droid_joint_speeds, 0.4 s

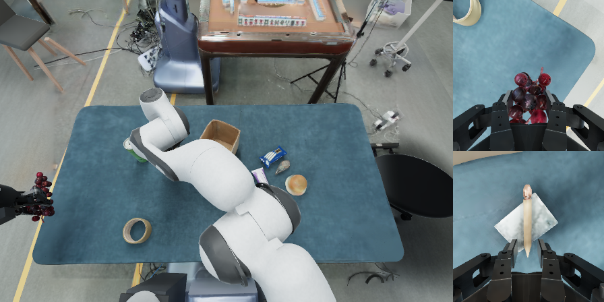R joints 30 60 11 -60 -8 117 120, 615 212 49, -5 1 -100, -81 58 5, 28. L joints 10 -16 34 -144 11 129 138, 319 553 221, 0 0 -100, -53 85 0, 41. Camera 243 -27 862, 40 1 -91, 3 -100 0

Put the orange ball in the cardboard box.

[-0.05, -0.43, 0.03, -0.12, 0.02, -0.30, -0.10, 0.04, 0.00, 0.00, 0.00, 0.00, 0.00, 0.00, 0.00, 0.99]
